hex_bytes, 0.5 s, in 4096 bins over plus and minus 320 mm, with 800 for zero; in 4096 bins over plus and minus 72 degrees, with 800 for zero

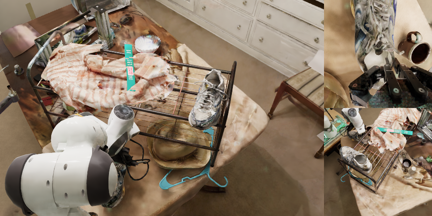R -217 1127 637, -26 96 5, -96 -26 13, 16. Camera 1245, 0 78 62, 100 0 0

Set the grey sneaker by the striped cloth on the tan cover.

8047D08B1800800800FEF
